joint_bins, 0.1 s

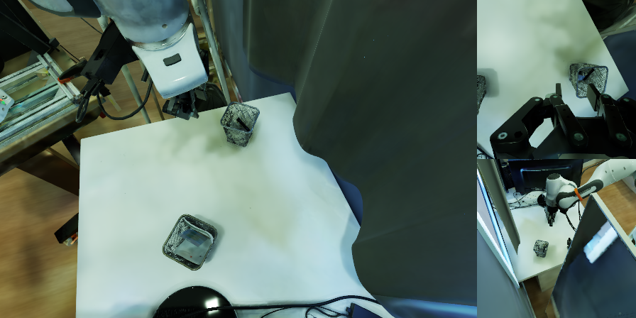R joints 38 25 -2 -100 16 126 2, 517 424 262, -9 19 -98, -42 89 20, 41. Camera 801 272 628, -32 31 -89, 69 73 1

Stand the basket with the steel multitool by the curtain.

done
